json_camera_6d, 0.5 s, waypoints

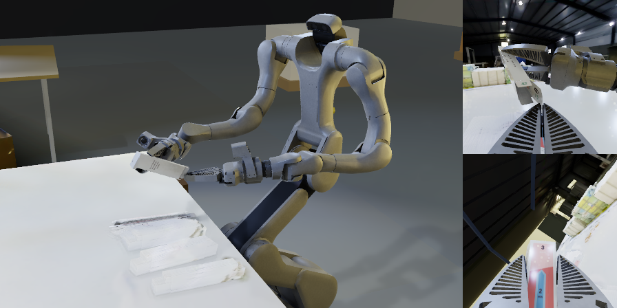R -260 24 1612, -19 16 -97, -56 79 24, 55. L -139 74 1720, -99 10 -2, -5 -30 95, 2. Base. Camera 816, 0 -94 -34
{"right": {"position": [-0.260, 0.024, 1.612], "rotation": [-0.805, -0.591, 0.054, -0.564, 0.790, 0.242], "gripper": 0.055}, "left": {"position": [-0.139, 0.074, 1.720], "rotation": [-0.092, -0.947, -0.307, -0.049, -0.304, 0.951], "gripper": 0.002}, "base": [0.000, 0.000, 0.000]}

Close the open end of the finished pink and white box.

{"right": {"position": [-0.260, 0.024, 1.612], "rotation": [-0.805, -0.592, 0.048, -0.564, 0.787, 0.249], "gripper": 0.050}, "left": {"position": [-0.145, 0.070, 1.713], "rotation": [-0.070, -0.994, -0.085, 0.289, -0.101, 0.952], "gripper": 0.000}, "base": [0.000, 0.000, 0.000]}
